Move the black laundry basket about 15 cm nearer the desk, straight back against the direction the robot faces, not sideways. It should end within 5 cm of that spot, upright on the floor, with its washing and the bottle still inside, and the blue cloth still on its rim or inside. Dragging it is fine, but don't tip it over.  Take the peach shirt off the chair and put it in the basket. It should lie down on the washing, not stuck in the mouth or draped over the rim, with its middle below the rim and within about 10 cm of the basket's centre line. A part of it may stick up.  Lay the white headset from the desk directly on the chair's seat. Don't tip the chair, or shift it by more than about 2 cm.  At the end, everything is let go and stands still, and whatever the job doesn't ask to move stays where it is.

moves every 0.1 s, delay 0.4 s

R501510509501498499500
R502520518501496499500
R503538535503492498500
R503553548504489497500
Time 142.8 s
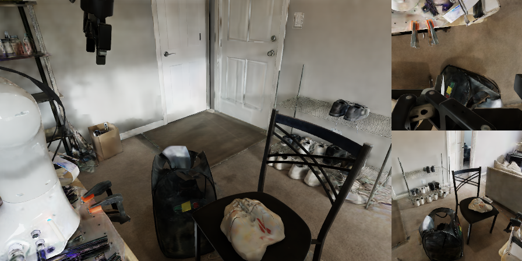C527 R430527413471595510444475579088e369472319

R503563556504486497500
R503568559504485498500
R504568561504485498500
R505567562505485498500
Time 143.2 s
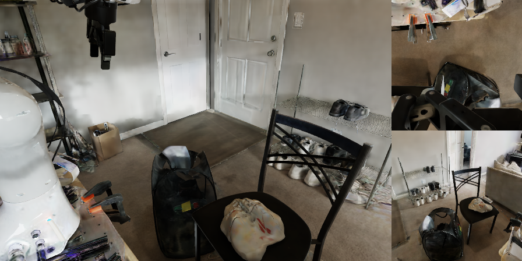C527 R431533418473596510441475577088e372470320

R506567562505485498500
R505567563505485498500
R505568563504485498500
R505567565504485498500
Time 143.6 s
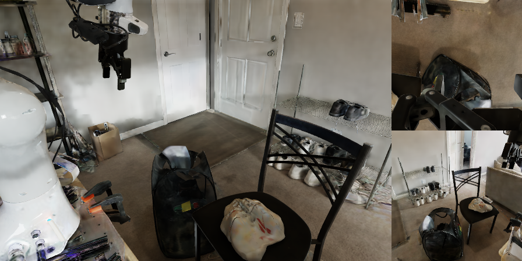C527 R432553435476596511430475567088e382463330

R506566568505485498500
R507567569505485498500
R507568569505485498500
R507570569505485498500
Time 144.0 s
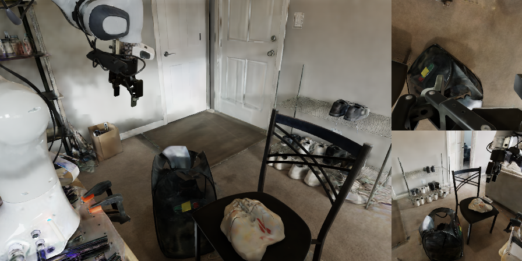C527 R433573451478597512420475555088e395457349

R506571569506484498500
R506572569506483497500
R506574567506482497500
R507575566506482496500
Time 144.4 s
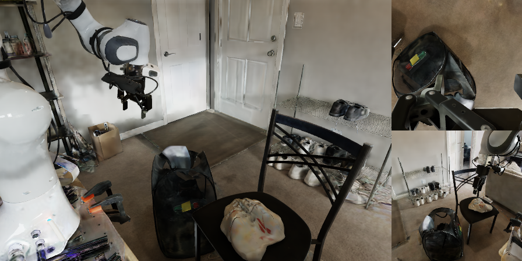C527 R435592468480597513412477542088e409459372

R507577564506483496500
R507578563506484496500
R506580560506486496500
R506582559506487496500
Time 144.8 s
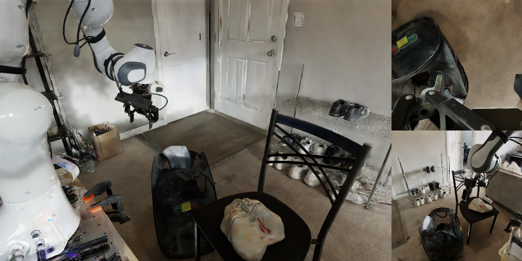C527 R435613485481597515406478526088e421469395

R505582553506487496500
R505581549505487496500
R506568540505489496500
R506555532504491496500
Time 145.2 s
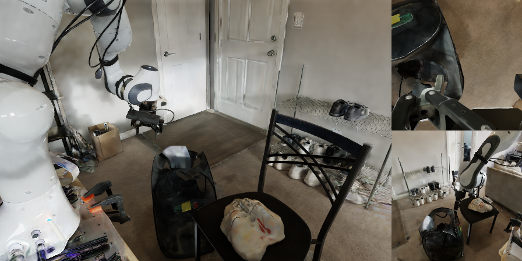C527 R436635500482597517403480511088e429487413

R507533523504494497500
R507516517503496497500
R507504512502497497500
R506499509502497497500
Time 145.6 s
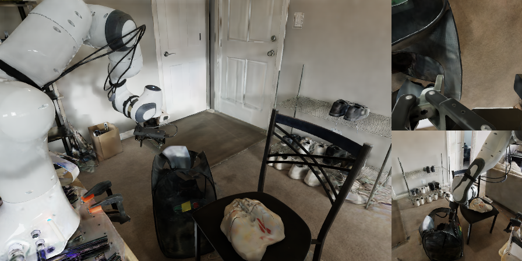C527 R435657510482597518402481500088e432507424

R505498507501497498500
R504500504501497498500
R503501502
R502502501
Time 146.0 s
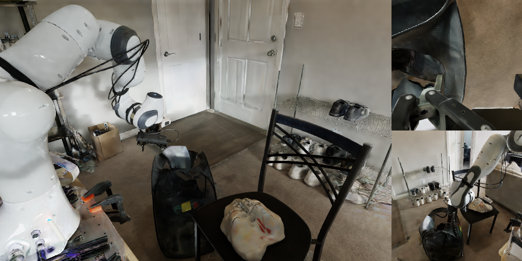C527 R436663514482596520402482498088e433515427

R501502500
hold
hold
hold
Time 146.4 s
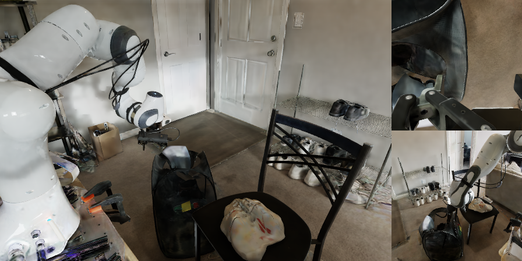C527 R436662515483596520401484495088e433515427

hold
hold
R499513508
R497527515
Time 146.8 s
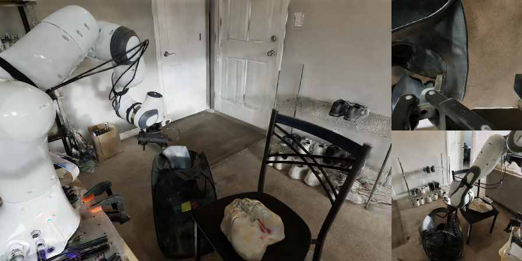C527 R437663515483597520401484495088e433516427

R495549526500502500500
R493567535
R492572535
R492569533499503501500
R494560528499503501500
R496551525499503501500
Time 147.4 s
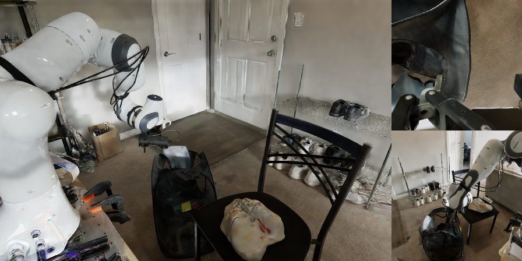C527 R436669519484596521401485494088e431523429

R498543521499503501500
R498538518499503501500
R500526514499504501500
R501516510499504501500
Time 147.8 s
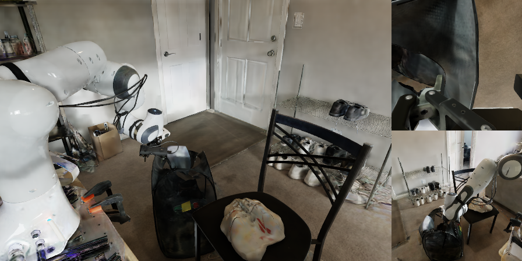C527 R433688526484597520401485494088e427545432

R502507507499504501460
R502502504499503501460
R502500502498503501460
R501500500498503501460
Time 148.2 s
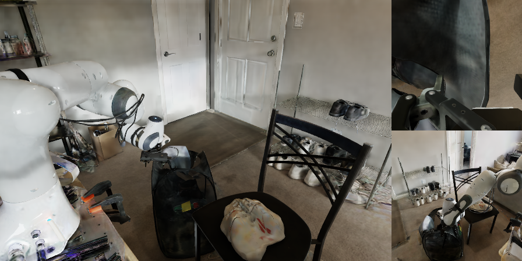C527 R432699529484597521401485494088e423560430

R500500500498503501460
R500501499499502501460
R499501499499501500460
R500501499500500500463
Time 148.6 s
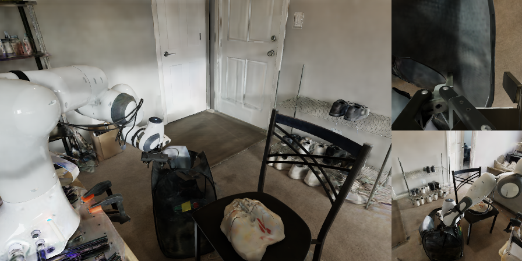C527 R432700531484596521401485495060e422564429

R500501499500500500472
R500500499500500500482
R504500499500500500491
R506500499501500500494
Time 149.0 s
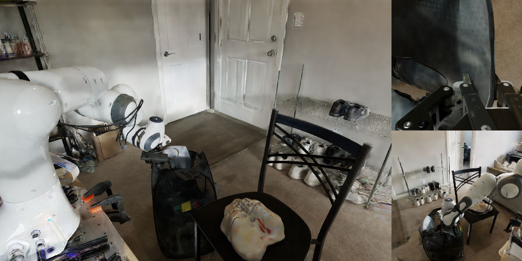C527 R432700531484597520401484497023e422564429

R506500499501500500494
R506500499501500500494
R506500499
R506500499
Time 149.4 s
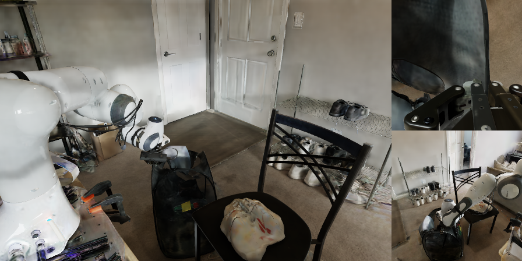C527 R431700531484597520401484497006e422564429

R506500499
R506500499
R505492499
R506484499
R505484499
R505484499
R505485499
R504485500
R503485500
R501486499
R497489498
R492492498
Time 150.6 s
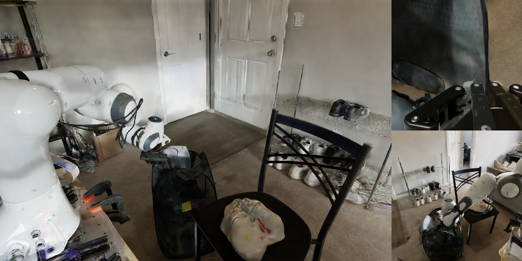C527 R431700531484597520401484497006e422563429

R488495499
R487496502
R489495504
R491495505
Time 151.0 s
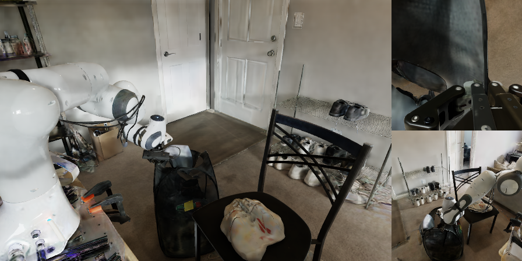C527 R435697531485597521401485497005e424560430

R494496506
R497497505
R499498504
R501499503
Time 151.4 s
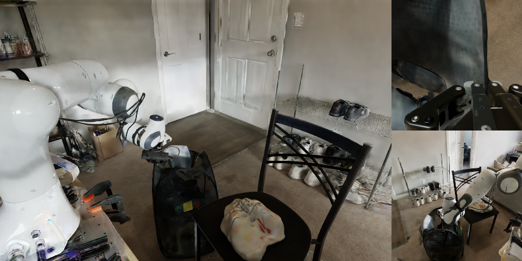C527 R433697529484597520401485496005e424559430

R502500502
R502500502
R502500502
R502500502
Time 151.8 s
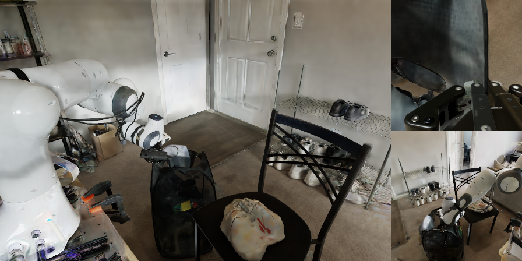C527 R432696530483597520401484496005e424558431

R502500502
R502500502
R502500501
R502501501
R501501500
R501502500
R501502500
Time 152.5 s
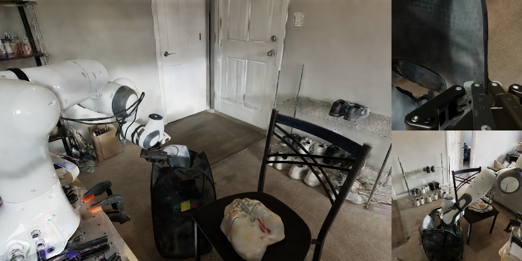C527 R432696531484596521401484496005e424558431

R501502500
R501502500
R495502490500497499495
R488502479500495499495
R482501468500491499495
R477500457500489500495
R475497450499487500495
R474495446499486501495
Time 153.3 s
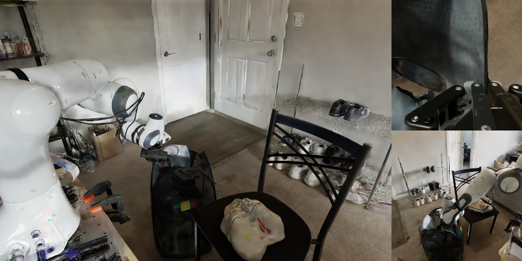C527 R432696531484596521401484497005e424557431

R473492443499485501495
R471491442499485502495
R469489442499485502495
R466488442499485502495
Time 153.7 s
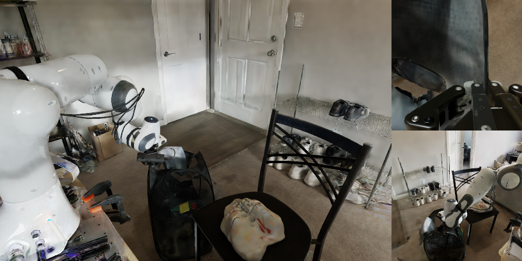C527 R427697524484597520402486490005e424553432

R464489447499487502495
R461491451499489503495
R460493458499492503495
R459496464499493503495
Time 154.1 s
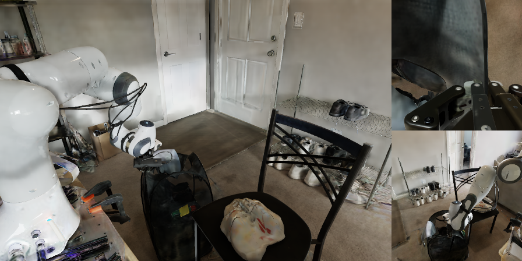C527 R422699512483597518403487479005e426547432

R460498468499495503494
R460500471499495503494
R464500474499496503494
R469500475499496503494
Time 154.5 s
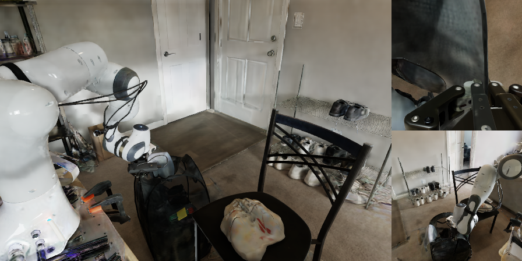C527 R416700503482597516405487472005e427543432

R472500477498496503494
R474500477498497503494
R474500478498497503495
R474500478498497503495
